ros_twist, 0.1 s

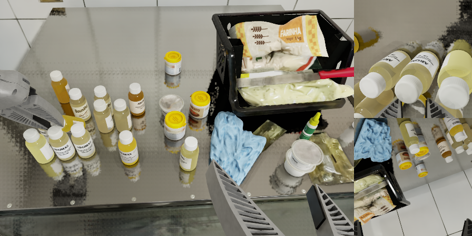R 363 -264 296, 92 1 -39, 11 95 30, 119. L 631 97 97, 26 -33 -91, 1 94 -34, 27. Camera 246 -148 547, 65 -7 -75, -7 -100 4

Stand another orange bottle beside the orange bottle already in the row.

right_twist: {linear: {x: 0.000, y: 0.000, z: 0.000}, angular: {x: 0.00, y: 0.00, z: 0.00}}
right_gripper: {position: 0.119}
left_twist: {linear: {x: -0.001, y: -0.008, z: 0.051}, angular: {x: 0.00, y: 0.00, z: 0.00}}
left_gripper: {position: 0.016}
